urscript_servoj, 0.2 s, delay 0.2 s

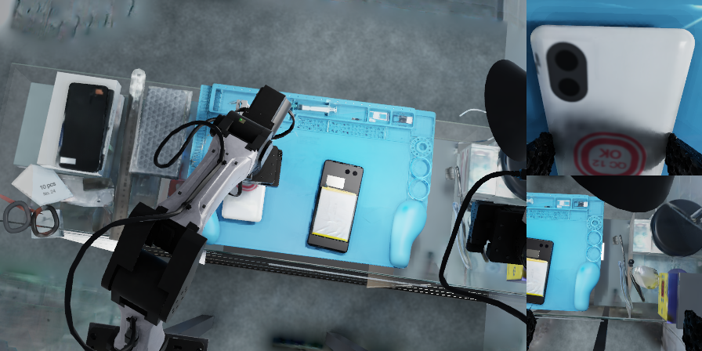R joints -12 78 100 -84 -7 -13, 279 -268 322, 48 2 -88, 4 -100 0, 94. L joints -21 116 79 -53 0 -22, 343 101 25, 0 0 -100, 2 -100 0, 72. Camera 135 42 1142, 18 3 -98, 14 -99 0
servoj([-0.2161, 1.3535, 1.7388, -1.4680, -0.1148, -0.2270]) # right
rq_move(0) # right
servoj([-0.3652, 2.0228, 1.3771, -0.9246, -0.0055, -0.3882]) # left
rq_move(60) # left

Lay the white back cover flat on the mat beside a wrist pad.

servoj([-0.3652, 2.0406, 1.3770, -0.9200, -0.0057, -0.3879]) # left
rq_move(75) # left
